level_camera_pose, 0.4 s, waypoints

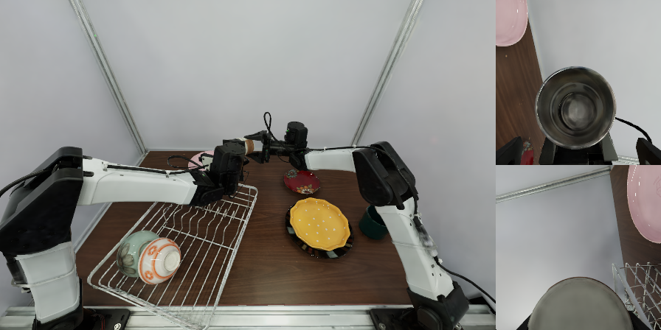R -2 384 585, -98 2 18, -2 98 -21, 64. L -40 363 502, 7 19 98, 5 -98 18, 92. Camera 582, 0 63 77, 100 0 0
R500596396402502518498598479064 L490591376507519598505402518092

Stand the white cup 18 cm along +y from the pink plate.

R500595396402502518498598480024 L488591377504521598506402521093
